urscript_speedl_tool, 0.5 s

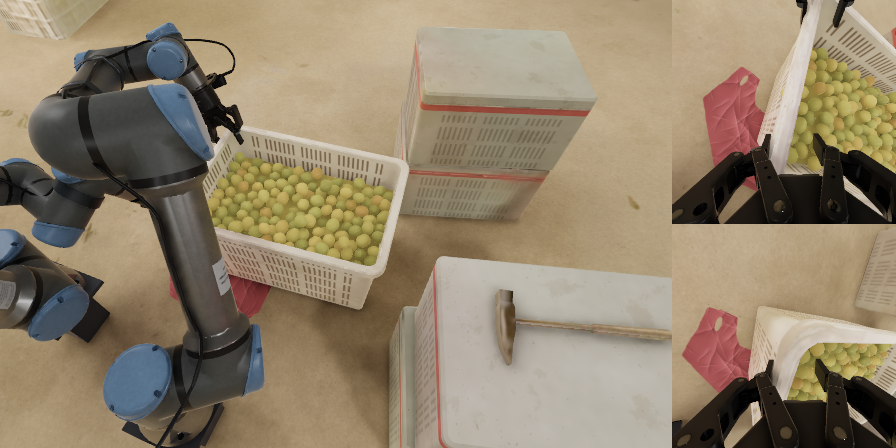R -290 791 826, 39 88 -27, 92 -40 0, 57. L -354 785 611, 37 86 36, 92 -40 0, 57. Camera 1073, 0 82 57, 100 0 0

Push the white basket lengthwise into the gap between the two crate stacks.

speedl(in_tool([0.007, -0.028, 0.012, 0.00, 0.00, 0.00]), a=5) # right
rq_move(91) # right
speedl(in_tool([-0.002, -0.015, 0.002, 0.03, 0.00, 0.00]), a=5) # left
rq_move(91) # left
